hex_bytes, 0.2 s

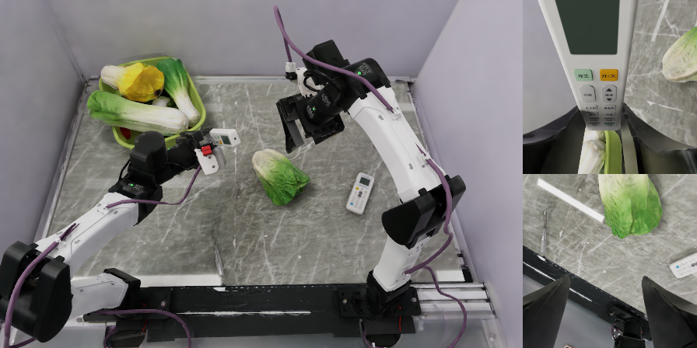R 111 682 493, -35 90 26, 86 20 48, 78. L -98 715 522, 76 14 64, 37 72 -59, 35. Camera 961, 2 86 51, 100 -3 0

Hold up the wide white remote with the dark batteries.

7BFA5C93A71174C9FE15F5C28127E778259E6ABFFF
